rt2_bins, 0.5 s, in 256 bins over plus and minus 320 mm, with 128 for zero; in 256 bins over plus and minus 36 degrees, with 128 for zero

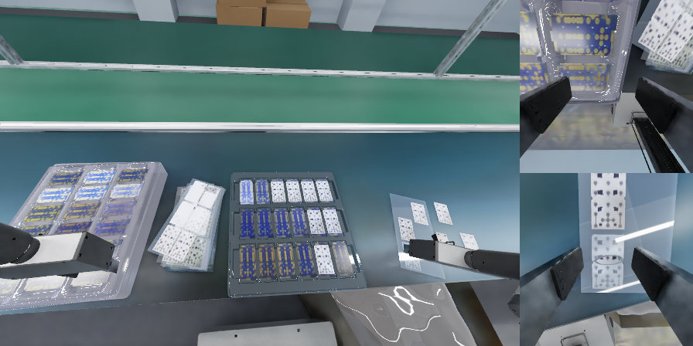R 390 -420 36, 31 -10 -95, -29 -96 0, 53. L 376 408 126, -1 -3 -100, 4 -100 3, 71. Camera 284 90 620, 55 -9 -83, -6 -100 7

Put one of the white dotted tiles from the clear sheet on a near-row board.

0 129 128 125 126 127 128 98 128 128 128 128 128 128 48
